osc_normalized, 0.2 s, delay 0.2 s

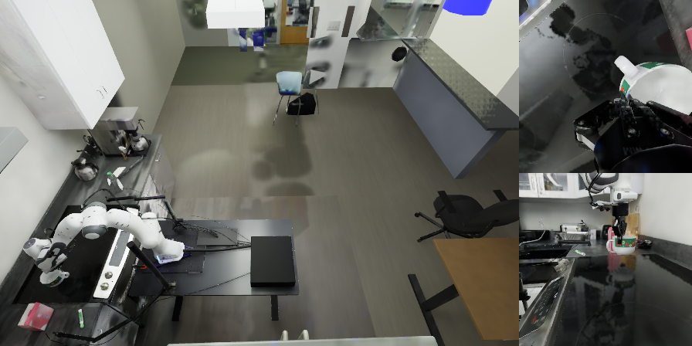R 647 158 117, 3 5 -100, 56 82 6, 5. Camera -718 854 1877, -1 -66 -75, -100 1 0

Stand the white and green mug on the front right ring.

[0.000, 0.000, 0.000, 0.000, 0.000, 0.000, 1.00]
